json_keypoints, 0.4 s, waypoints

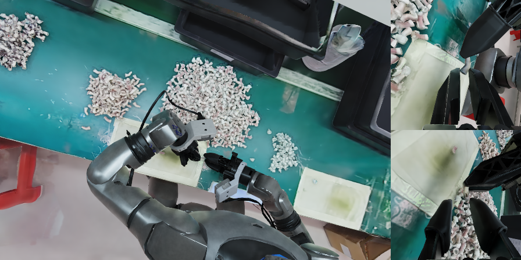R 135 52 59, 13 84 -53, 58 37 73, 20. L 133 82 64, -34 -69 -64, -68 -29 67, 10. Camera 162 241 735, 6 -20 -98, 27 -94 20
{"right": {"points": [120.2, -48.8, 122.2, 123.6, 44.6, 44.3, 146.9, 59.4, 73.5]}, "left": {"points": [174.0, 165.4, 140.5, 123.0, 78.2, 74.0, 143.2, 86.7, 54.0]}}

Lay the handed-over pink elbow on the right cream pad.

{"right": {"points": [119.0, -43.0, 126.0, 121.4, 51.2, 48.9, 145.1, 66.1, 78.7]}, "left": {"points": [173.9, 165.3, 140.6, 126.2, 79.5, 70.9, 140.0, 85.3, 57.2]}}
